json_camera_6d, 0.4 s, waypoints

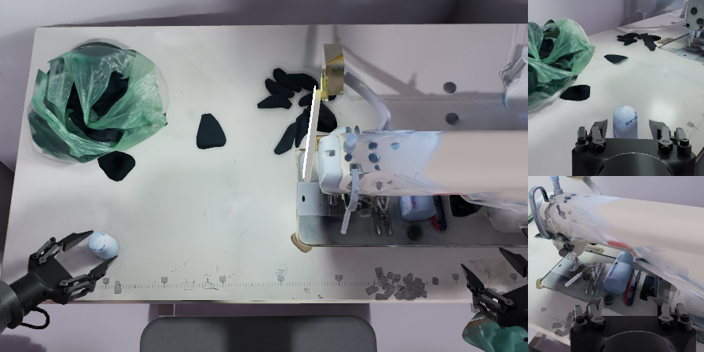R 332 128 960, -30 -49 82, 93 -36 12, 66. L -274 119 1067, 60 -41 69, 72 65 -24, 62. Camera 1091, 0 -32 -95
{"right": {"position": [0.332, 0.128, 0.960], "rotation": [-0.233, -0.793, -0.563, 0.927, -0.356, 0.119], "gripper": 0.066}, "left": {"position": [-0.274, 0.119, 1.067], "rotation": [0.354, -0.638, -0.684, 0.721, 0.652, -0.235], "gripper": 0.062}}

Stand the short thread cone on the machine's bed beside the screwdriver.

{"right": {"position": [0.332, 0.127, 0.960], "rotation": [-0.232, -0.793, -0.563, 0.927, -0.355, 0.119], "gripper": 0.067}, "left": {"position": [-0.275, 0.113, 1.070], "rotation": [0.366, -0.629, -0.686, 0.720, 0.658, -0.220], "gripper": 0.009}}
